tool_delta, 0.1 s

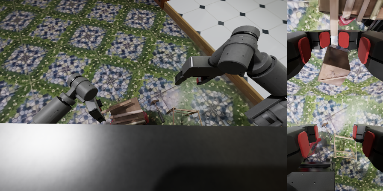R 266 686 421, 0 96 28, 100 0 -1, 106. L -297 927 295, -5 100 -1, 42 1 -91, 3. Base. Camera 988, 0 90 43, 100 -1 0

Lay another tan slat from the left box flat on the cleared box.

R500500500500500500499 L533496509499500521497 B500500500
